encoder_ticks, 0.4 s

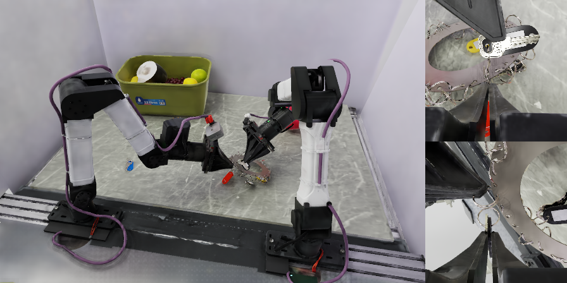R joints 13 118 81 -79 -51 -24, 227 -128 100, -45 69 -57, 18 -55 -81, 4. L joints -55 102 31 58 18 3, 209 -79 88, 28 -94 -21, -96 -29 1, 2. Camera -452 -143 705, 77 14 -62, 17 -98 0
2192,3392,2967,1152,1468,1778,4,1425,3213,2405,2707,2251,2086,2

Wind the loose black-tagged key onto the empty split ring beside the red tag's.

2186,3396,2975,1145,1470,1771,0,1425,3213,2405,2707,2251,2086,0
